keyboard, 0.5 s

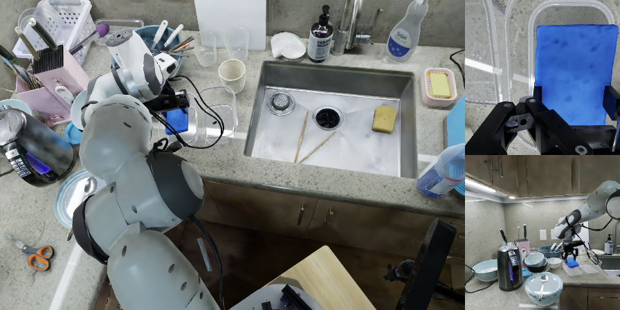R -286 901 597, 15 99 -1, -99 15 -6, 64. Camera 964, -10 89 43, 99 11 0

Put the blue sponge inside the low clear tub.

> d2 f11 x40
